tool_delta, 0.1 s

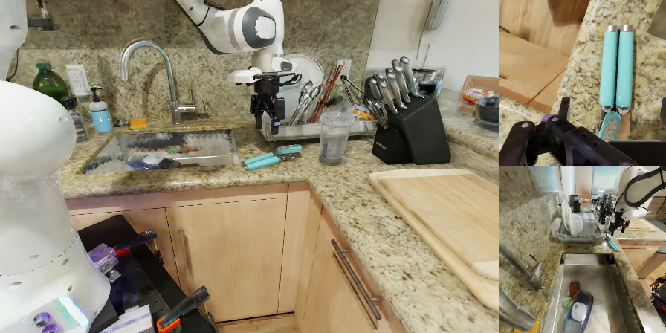R 51 269 735, 1 99 -13, -48 12 87, 88. Camera 385, 0 47 88, 100 0 0

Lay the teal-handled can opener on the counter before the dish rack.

R498499497500500500499
